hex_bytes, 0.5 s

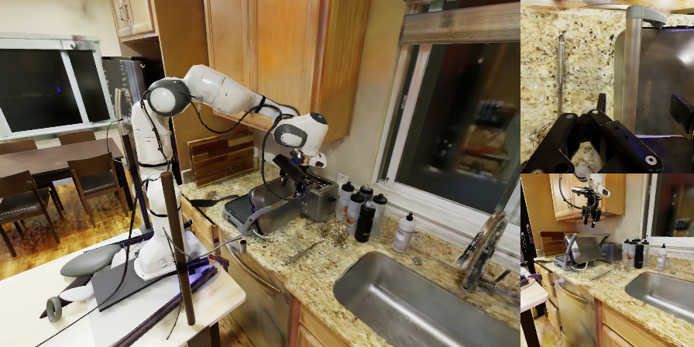R 121 507 879, -22 95 23, -62 -32 72, 66. Camera 1089, 0 44 90, 100 0 0

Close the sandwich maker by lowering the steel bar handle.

7EE7DF7F87EB7F8805370
